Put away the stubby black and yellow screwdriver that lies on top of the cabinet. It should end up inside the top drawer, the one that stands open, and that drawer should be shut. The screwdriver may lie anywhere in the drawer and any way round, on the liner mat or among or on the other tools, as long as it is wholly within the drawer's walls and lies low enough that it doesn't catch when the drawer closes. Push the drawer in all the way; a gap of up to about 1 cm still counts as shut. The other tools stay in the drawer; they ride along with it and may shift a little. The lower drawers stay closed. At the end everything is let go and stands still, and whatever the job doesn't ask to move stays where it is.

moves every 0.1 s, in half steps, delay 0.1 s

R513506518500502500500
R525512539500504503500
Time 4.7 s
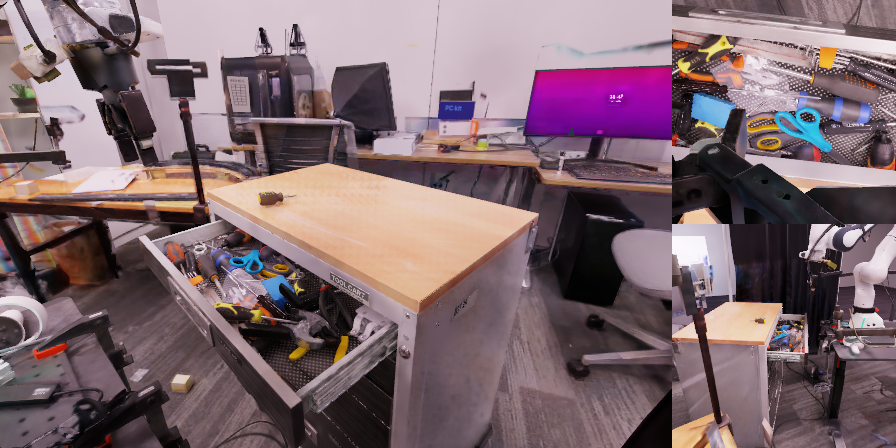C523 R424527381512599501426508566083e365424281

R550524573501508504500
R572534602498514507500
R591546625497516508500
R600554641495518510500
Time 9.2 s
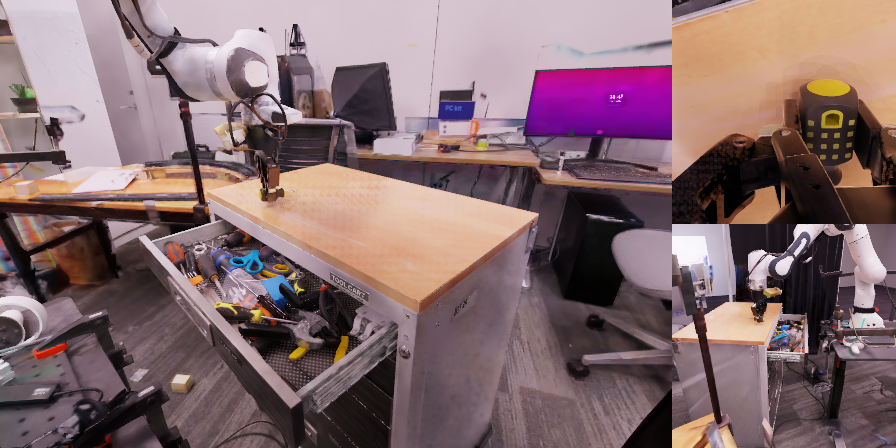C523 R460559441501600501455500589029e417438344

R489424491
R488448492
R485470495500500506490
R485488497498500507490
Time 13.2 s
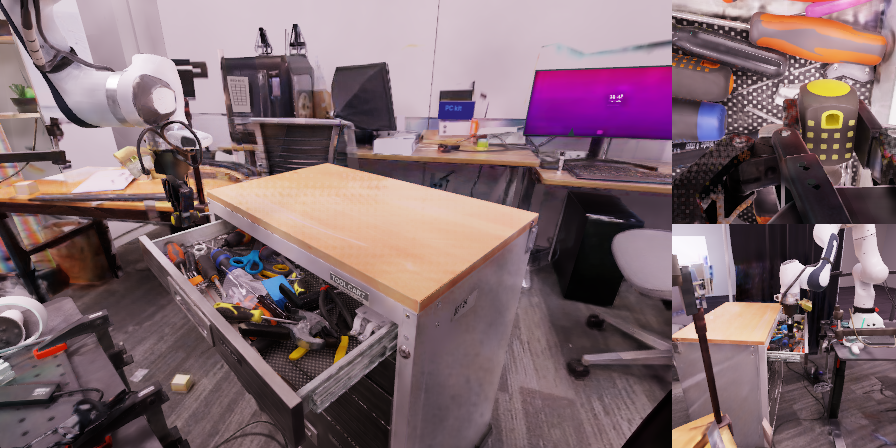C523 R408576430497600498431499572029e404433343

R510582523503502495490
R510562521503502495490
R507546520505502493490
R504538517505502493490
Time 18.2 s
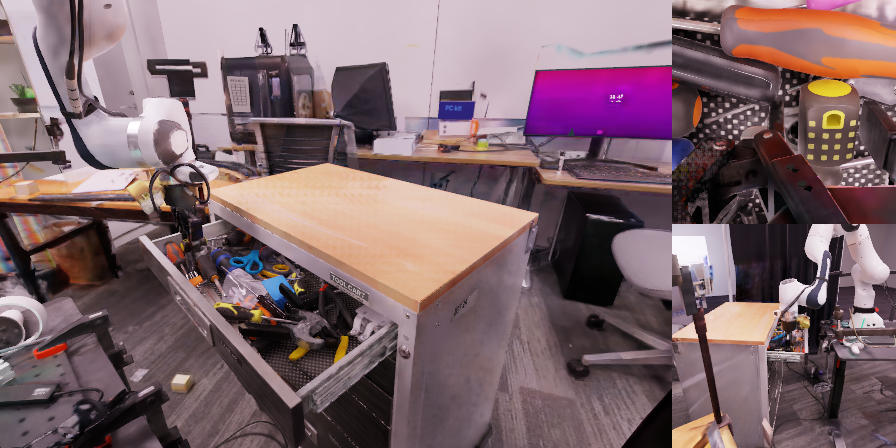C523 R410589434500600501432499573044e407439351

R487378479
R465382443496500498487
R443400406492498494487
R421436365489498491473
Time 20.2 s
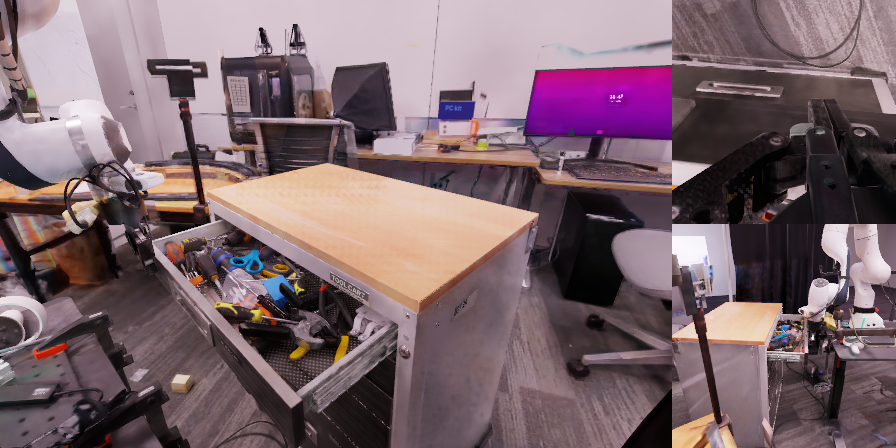C523 R400590404519598493432518571000e397432345

R575500584512498487500
R593498602514498485500
R606498614515498484500
R613498619517496483500
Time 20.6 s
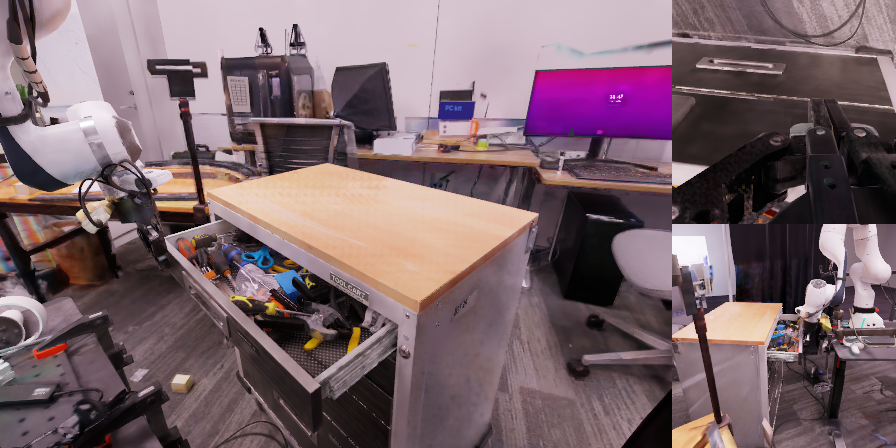C523 R408590412524597497432519571000e398434347

R614498621517496483500
R608498616517496483500
R601498608514498483500
R586498594512498487500
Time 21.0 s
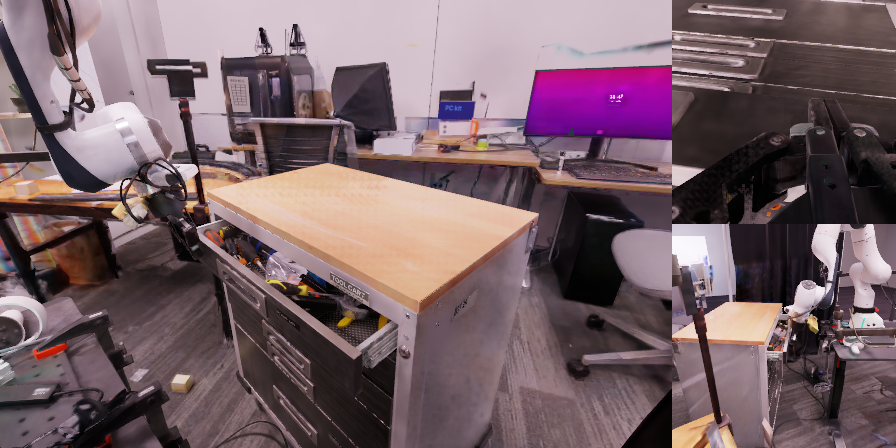C523 R421590425531595504432519571000e400438352

R573498582508498491500
R559500568505498493500
R550500558503498495500
R542500551
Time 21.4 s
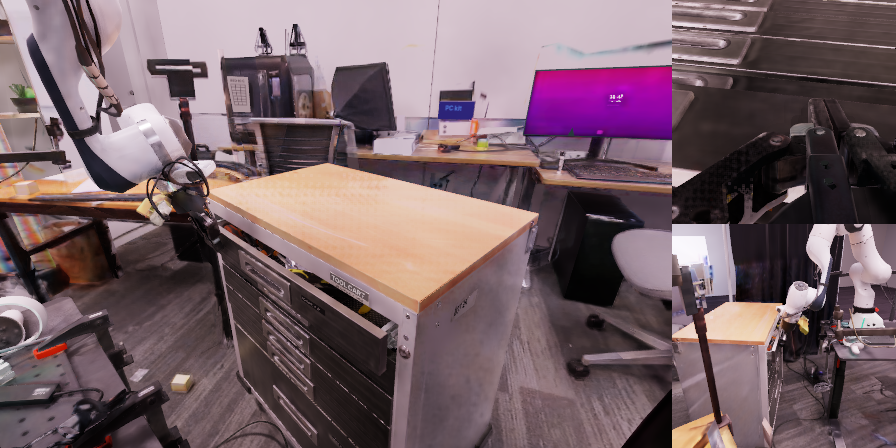C523 R429590433534594507434518572000e402441355

R536500545
R535498544
R535498541
R537498542
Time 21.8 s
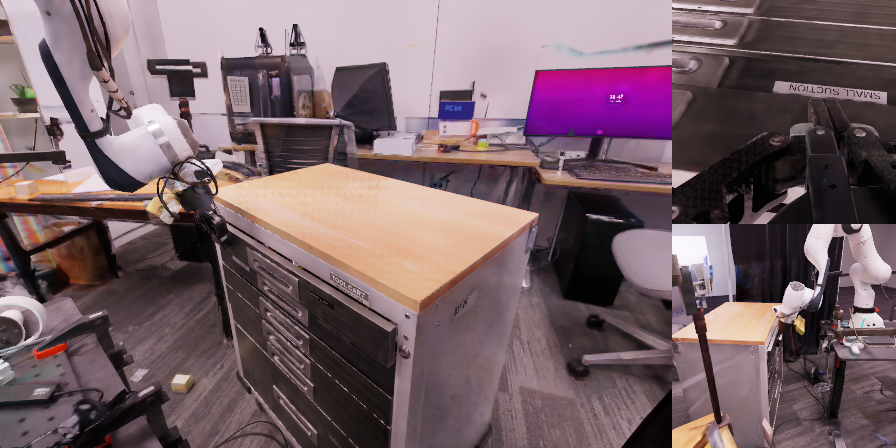C523 R432590436534594508433518572000e403443356

R537498542
R537498542
R535498541
R528498536
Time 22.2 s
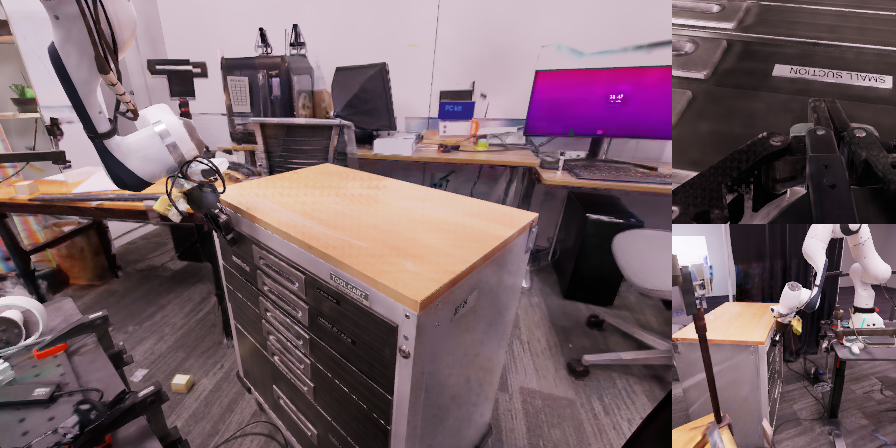C523 R434591438534594508433519572000e404444357

R528498536
R528498536
R528498536
R528498536
R528498536
R528498536
R528498536
R510494518500500503500
R492490499498500507500
R458478470496500514500
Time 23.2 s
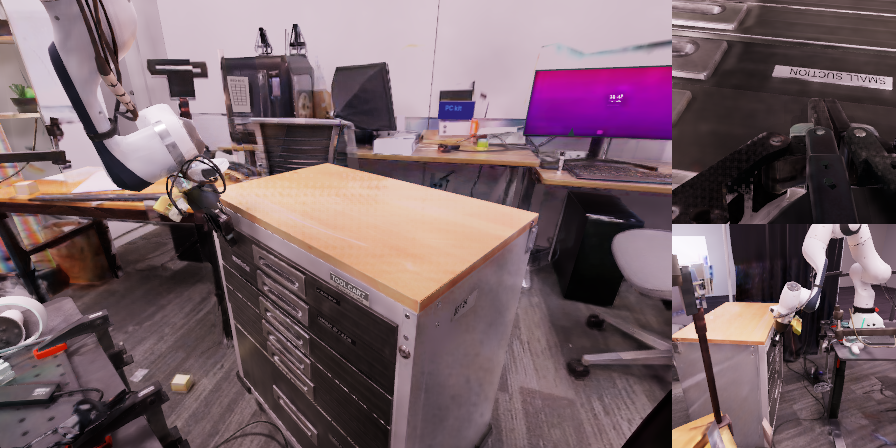C523 R434591438534594507433518572000e404443356

R425464438494500521500
R411422421494500526536
R410380414492500528536
R431346420491500526540
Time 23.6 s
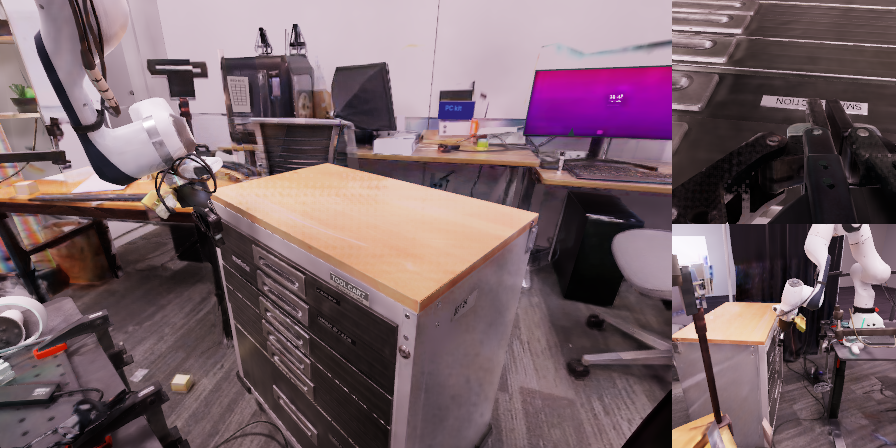C523 R424586433523597505433512573011e404438350

R449328425491500523540
R464352433492498518540
R470384441493498514540
R477432451495498510540
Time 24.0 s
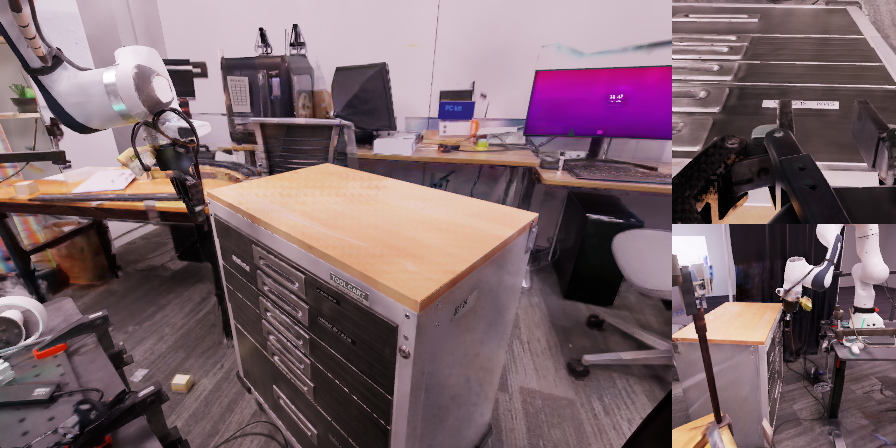C523 R419563427514599503433507574043e400427335

R480468464495498507540
R484490472495496507532
R485498479497496505524
R486498483497498505516
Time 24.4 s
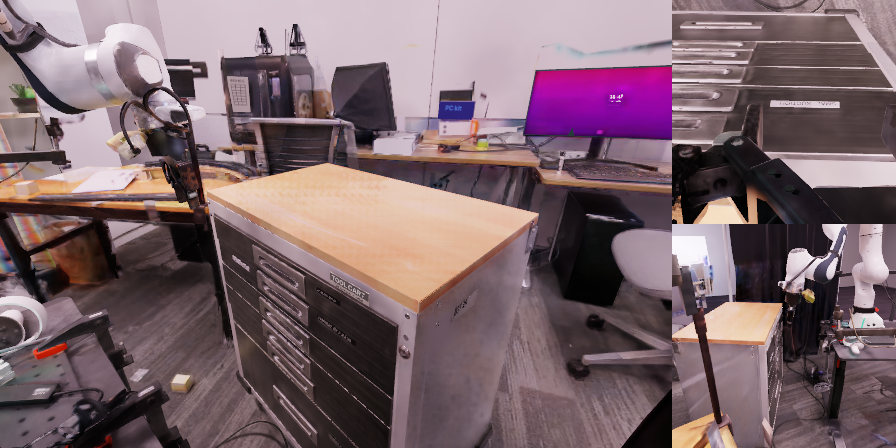C523 R418560424513599502432507573075e397424330

R488496486497498505508
R490494488
R493492492
R498492494
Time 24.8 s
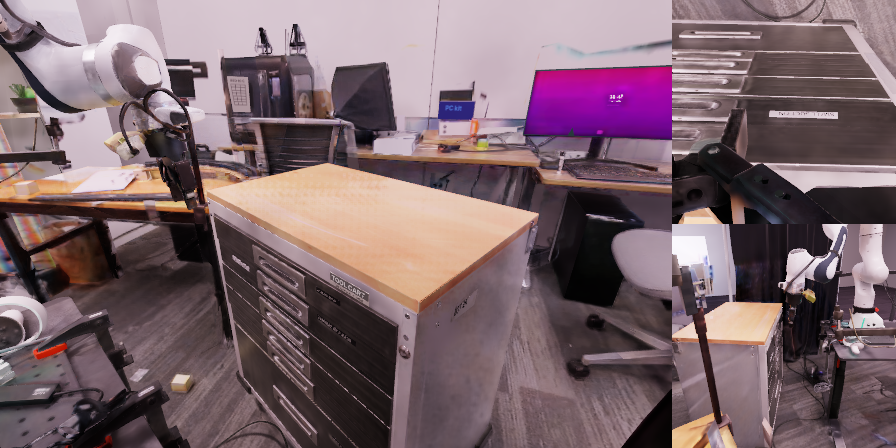C523 R416560423510599501432507573083e396424329

R500496497
hold
hold
hold
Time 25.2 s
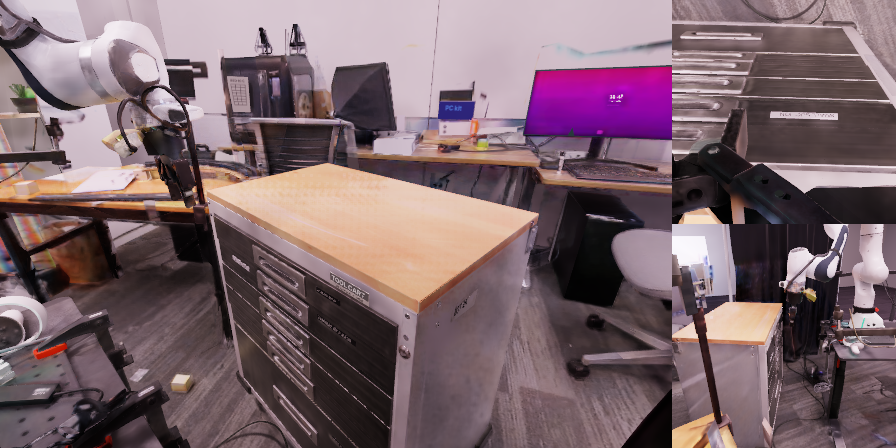C523 R416559422510599501432507573083e396424328

hold
hold
hold
hold
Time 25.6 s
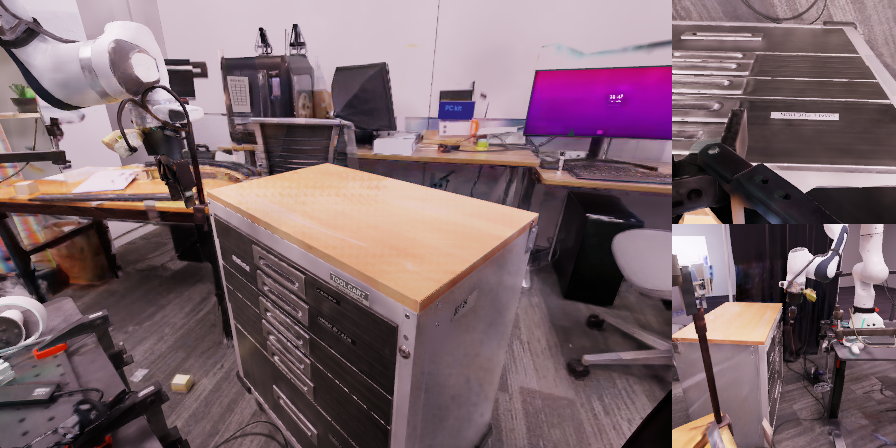C523 R416559422510599501432507573083e396424328

hold
hold
hold
hold
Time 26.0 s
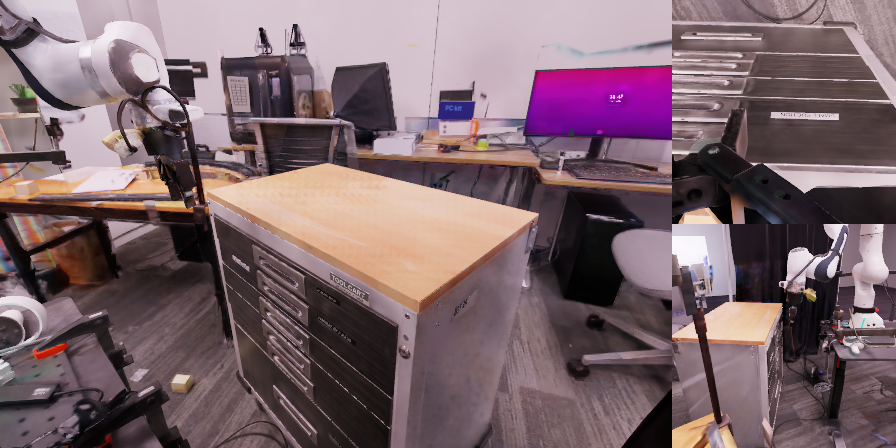C523 R416559422510599501432507573083e396424328

hold
hold
hold
hold
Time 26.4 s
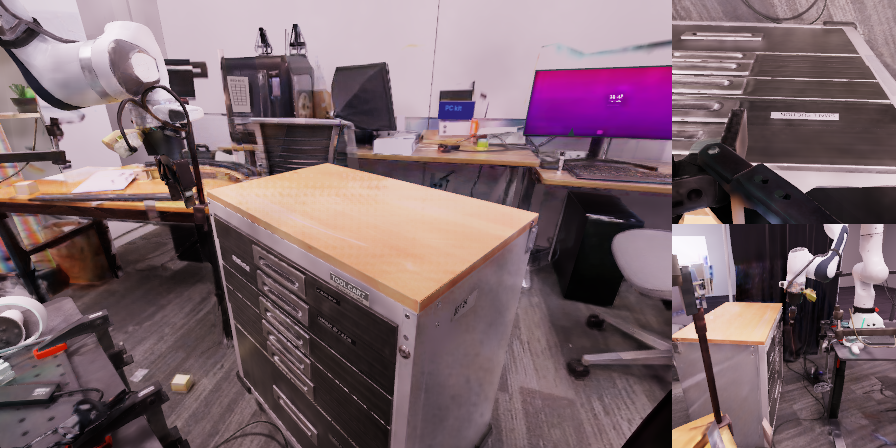C523 R416559422510599501432507573083e396424328

done
